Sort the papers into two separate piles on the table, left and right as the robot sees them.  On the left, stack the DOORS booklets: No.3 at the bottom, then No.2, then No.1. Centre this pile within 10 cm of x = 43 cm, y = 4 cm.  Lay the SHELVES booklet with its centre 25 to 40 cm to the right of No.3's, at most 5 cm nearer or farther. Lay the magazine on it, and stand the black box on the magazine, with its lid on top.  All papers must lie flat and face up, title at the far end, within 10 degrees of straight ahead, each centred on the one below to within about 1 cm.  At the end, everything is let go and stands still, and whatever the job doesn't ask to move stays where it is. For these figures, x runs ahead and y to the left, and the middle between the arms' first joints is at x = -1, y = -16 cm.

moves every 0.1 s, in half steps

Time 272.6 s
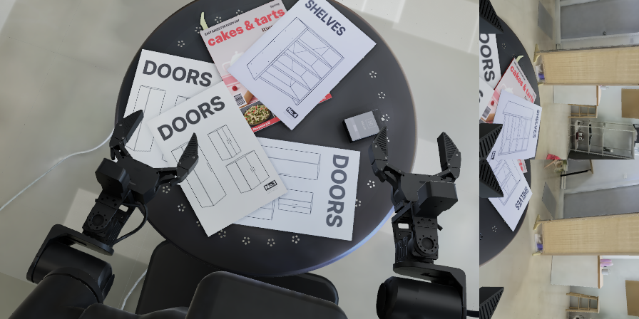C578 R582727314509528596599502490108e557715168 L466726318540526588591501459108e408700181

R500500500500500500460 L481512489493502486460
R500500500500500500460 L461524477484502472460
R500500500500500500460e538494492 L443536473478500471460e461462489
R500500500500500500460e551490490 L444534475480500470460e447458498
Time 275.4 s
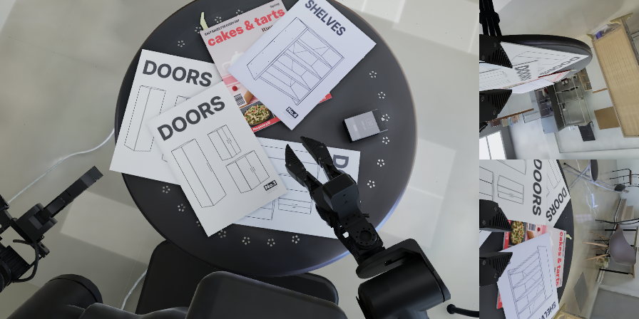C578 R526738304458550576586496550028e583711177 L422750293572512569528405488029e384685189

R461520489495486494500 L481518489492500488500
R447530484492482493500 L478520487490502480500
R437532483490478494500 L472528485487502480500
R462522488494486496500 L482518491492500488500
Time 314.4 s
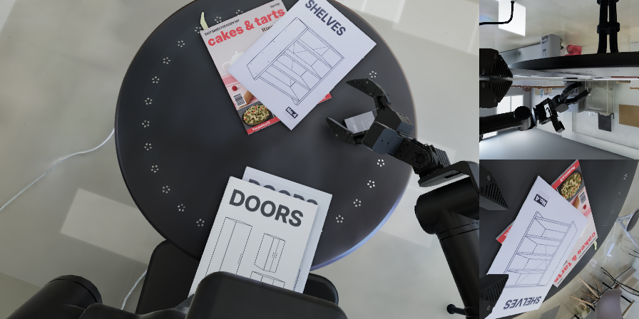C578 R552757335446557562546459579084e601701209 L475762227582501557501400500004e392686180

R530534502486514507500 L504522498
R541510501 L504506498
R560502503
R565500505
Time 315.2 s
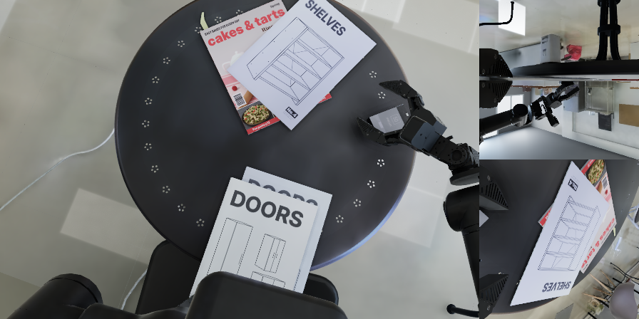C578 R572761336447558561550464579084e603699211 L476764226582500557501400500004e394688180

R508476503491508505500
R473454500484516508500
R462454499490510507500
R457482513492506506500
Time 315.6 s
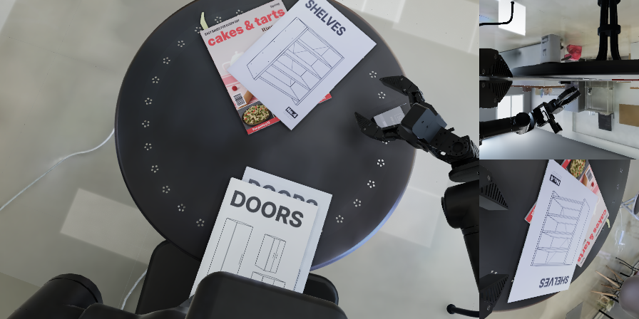C578 R568754336449561560558473577084e604698210 L476764226582500557501400500004e394688180

R450504530490508507500
R431502542493508508500
R450500530496506505500
R454500528493506504500
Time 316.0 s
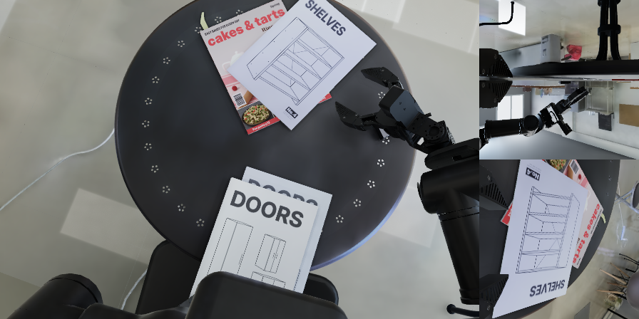C578 R558756342450563559563480575084e598701217 L476764226582500557501400500004e394688180

R448504535491508505500
R433502541492508506500
R454502528494506505500
R455502530494504505500
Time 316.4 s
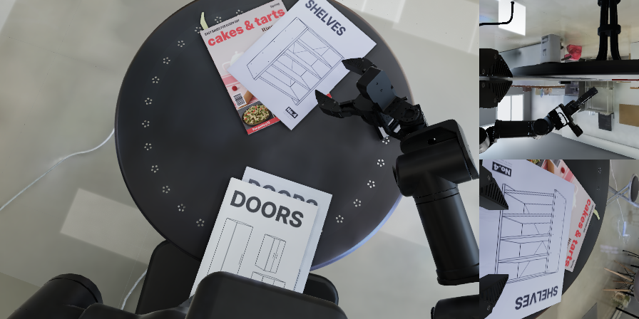C578 R547757349450564558568487572084e591704224 L476764226582500557501400500004e394688180

R449508537491508505500
R433504541492508506500e441508548
R454500528496506505500e456506533
R456502527494506505500
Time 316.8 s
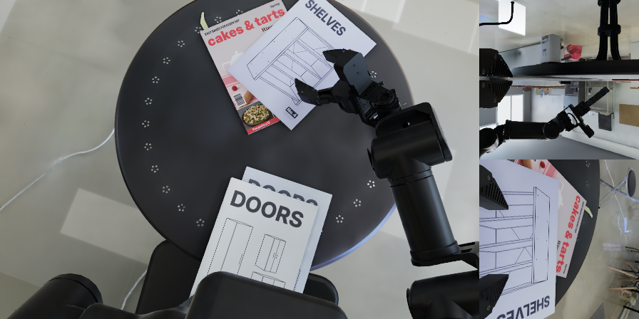C578 R537758355450565557572494569084e581704232 L476764226582500557500400500004e394688180

R456506533491508505500
R451500532493506504500
R461500524495506503500
R470502520495504503500
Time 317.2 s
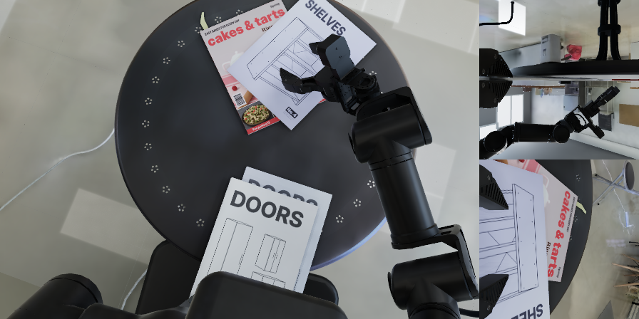C578 R528759360451567556575499566084e574703239 L476764226582500557500400500004e394688180

R483512511e497488517
R496516505e508490507
R507520501
R504518500
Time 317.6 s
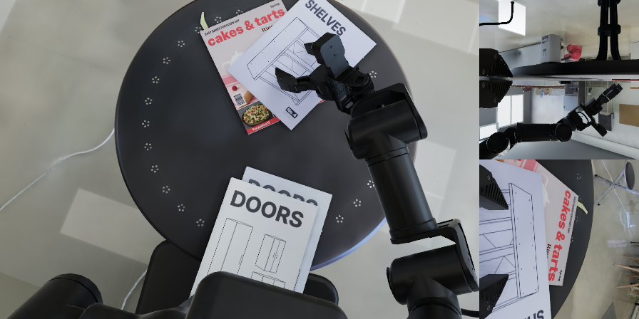C578 R527762361451567555575501566084e574702241 L476764226582500557500400500004e394688180

R503512501
R500512500
R498514501
R500516500e511494503
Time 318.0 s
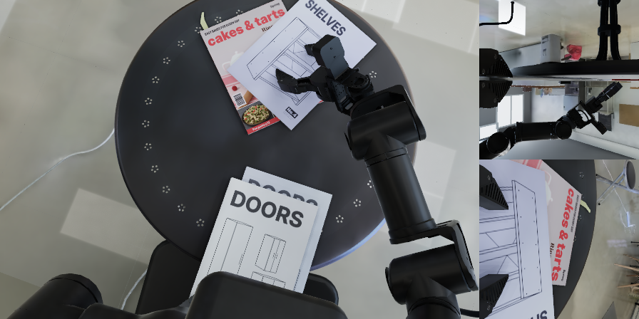C578 R527764361451567556575501566084e573702241 L476764226582500557500400500004e394688180

R500510500e513494503
R506506499
R505506497
R505506497
R504506498
R504506498
R504504498
R504504498
R504504498
R502504499
R502504499
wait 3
R504506491 L500500500500500500525
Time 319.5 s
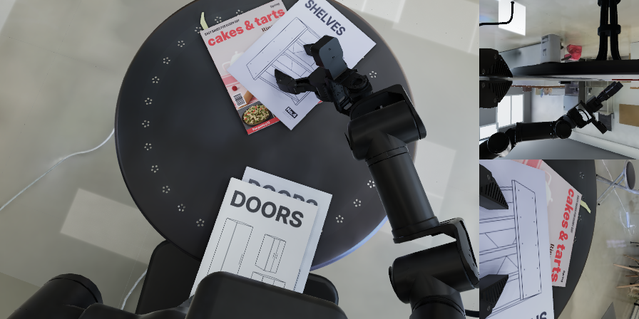C578 R527764362451567556575500566085e575701241 L476764226582500557500400500005e394688180

R507508483 L500500500500500500525
R510510475 L474500484500498500520
R510510468 L450500467500494500508
R510510468 L443506459499494503500
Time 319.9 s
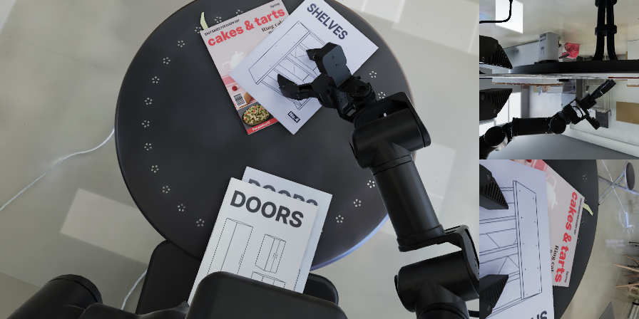C578 R528764358451566557575499566085e578703237 L470763222581499559499400499027e393686179

R513512455 L469488478
R519512441 L488468495
R521510435e543512444 L512474514
R521510435e542508445 L529492526
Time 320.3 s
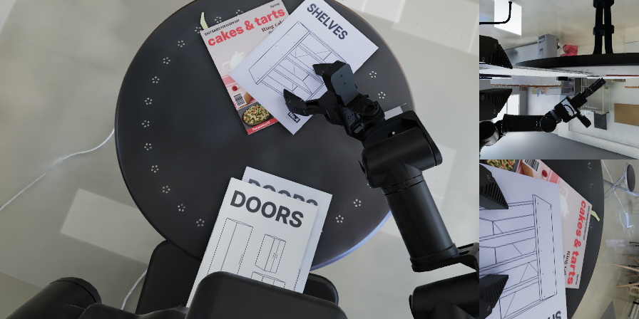C578 R532764348451566557575500566085e584705229 L469760222581501559501400500027e391682178

R521510435 L537496533
R518508435 L541496531
R511482456 L536498527
R503456480 L532498527
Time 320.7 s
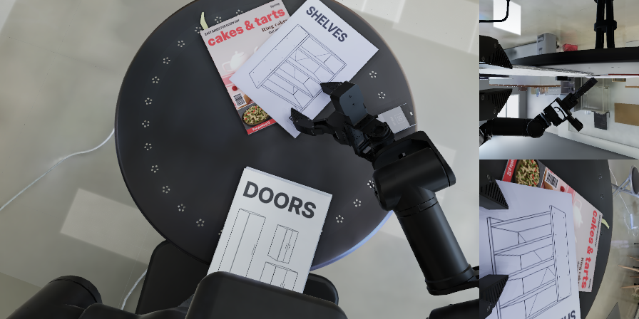C578 R536764337452568555575501566085e590706221 L477760227580500559501400500027e393685178

R489460531501502502500 L506500508
R479470569506506504500 L484500490
R474482572504506503500 L475506481
R471484571502504504500 L487520491
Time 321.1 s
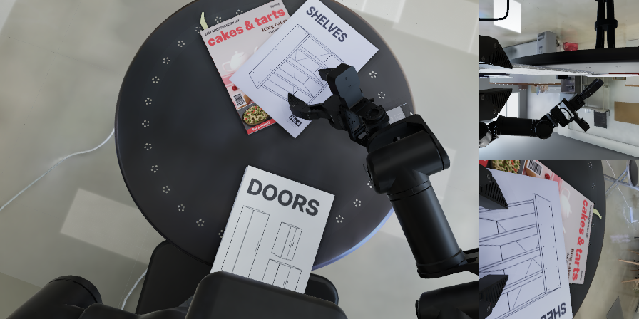C578 R534762347454568557578501562085e585705228 L475760226581500559500400499027e393685178

R472482577504504503500 L499530503
R472480573504504503500 L507528510
R471482571502504504500 L517516516498494501500
R470482578504504503500 L526506525498488501500
